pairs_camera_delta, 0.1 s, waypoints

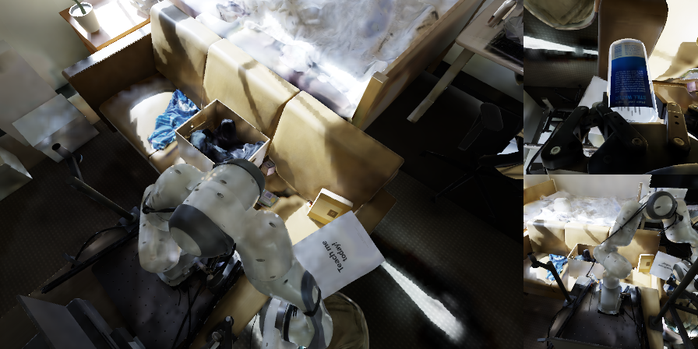R 157 447 938, 39 -6 92, -79 -53 30, 63. Camera 1056, 0 -45 -89

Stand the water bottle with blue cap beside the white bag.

position x=-1 y=+0 z=+0 rotation rx=-0.1 ry=+0.2 rz=+0.2 grip=+24
